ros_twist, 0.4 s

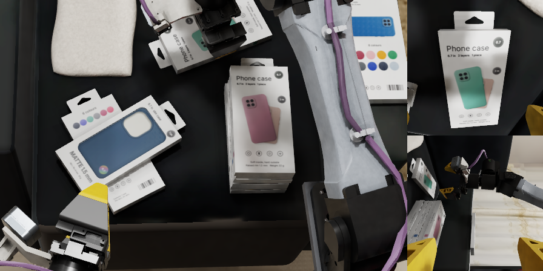R -277 334 223, 38 93 -1, -1 2 100, 67. L -104 660 99, -2 7 -100, -34 94 8, 92. Camera -276 10 1229, 13 37 -92, 99 -9 10

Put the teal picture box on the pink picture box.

right_twist: {linear: {x: 0.000, y: 0.000, z: 0.000}, angular: {x: 0.00, y: 0.00, z: 0.00}}
right_gripper: {position: 0.067}
left_twist: {linear: {x: -0.013, y: 0.000, z: -0.067}, angular: {x: 0.01, y: 0.00, z: 0.00}}
left_gripper: {position: 0.093}
